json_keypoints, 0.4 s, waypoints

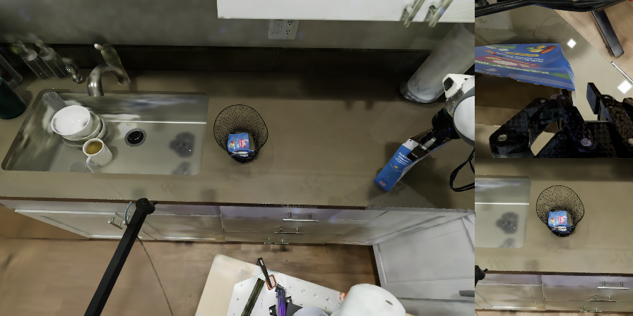R 494 -128 223, -4 -1 -100, -82 57 3, 29. Camera 41 236 813, 45 14 -88, 29 -96 0
{"arm": {"points": [499.4, -127.3, 342.4, 514.6, -142.2, 221.8, 474.3, -114.0, 223.3]}}

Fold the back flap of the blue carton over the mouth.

{"arm": {"points": [499.2, -123.4, 335.1, 519.7, -138.1, 215.2, 479.3, -109.3, 215.0]}}
